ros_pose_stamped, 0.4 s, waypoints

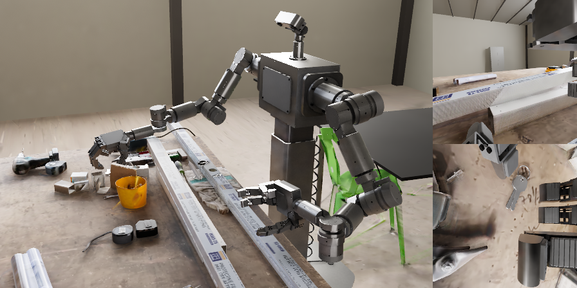R 705 -359 33, 9 5 -99, -93 36 -7, 42, tips -60 -66 137, -69 -115 135, -45 -133 134, -6 -90 65. L 367 427 130, 93 1 -36, 13 -94 32, 129, tips -62 47 147, -95 192 126, -74 219 119, -11 105 32. Camera 943 1678 861, -32 -88 -34, -94 34 0
right_pose: {position: {x: 0.7054, y: -0.3594, z: 0.0327}, orientation: {x: -0.564, y: 0.824, z: -0.005, w: 0.053}}
right_gripper: {position: 0.0417}
right_thumb: {thumb_x: -0.0597, thumb_y: -0.0657, thumb_z: 0.1372}
right_index: {index_x: -0.0688, index_y: -0.1145, index_z: 0.1353}
right_middle: {middle_x: -0.0451, middle_y: -0.1328, middle_z: 0.1343}
right_ring: {ring_x: -0.0055, ring_y: -0.0903, ring_z: 0.0646}
left_pose: {position: {x: 0.3669, y: 0.4266, z: 0.1301}, orientation: {x: 0.812, y: 0.144, z: 0.558, w: 0.096}}
left_gripper: {position: 0.1290}
left_thumb: {thumb_x: -0.0617, thumb_y: 0.0471, thumb_z: 0.1465}
left_index: {index_x: -0.0946, index_y: 0.1918, index_z: 0.1261}
left_middle: {middle_x: -0.0738, middle_y: 0.2191, middle_z: 0.1193}
left_ring: {ring_x: -0.0111, ring_y: 0.1049, ring_z: 0.0323}

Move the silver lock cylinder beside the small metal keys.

right_pose: {position: {x: 0.7066, y: -0.3595, z: 0.0272}, orientation: {x: -0.559, y: 0.827, z: -0.012, w: 0.055}}
right_gripper: {position: 0.0442}
right_thumb: {thumb_x: -0.0597, thumb_y: -0.0661, thumb_z: 0.1370}
right_index: {index_x: -0.0685, index_y: -0.1139, index_z: 0.1349}
right_middle: {middle_x: -0.0448, middle_y: -0.1321, middle_z: 0.1339}
right_ring: {ring_x: -0.0056, ring_y: -0.0900, ring_z: 0.0638}
left_index: {index_x: -0.0947, index_y: 0.1918, index_z: 0.1261}
